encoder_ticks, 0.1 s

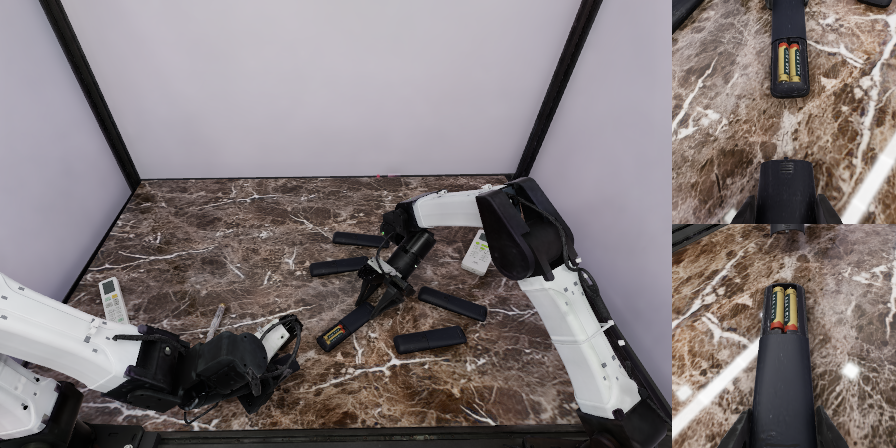R joints 35 144 106 -69 -54 -110, 277 -65 14, -58 60 -55, 73 68 -2, 37. L joints -79 85 29 4 -26 -21, 131 94 43, 52 -47 -71, -73 -68 -8, 36. Camera -174 -20 663, 73 3 -68, 4 -100 -1
2451,3685,3250,1262,1433,801,37,1151,3013,2378,2094,1758,1810,36

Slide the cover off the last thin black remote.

2451,3685,3250,1262,1433,801,0,1151,3017,2380,2090,1757,1810,0
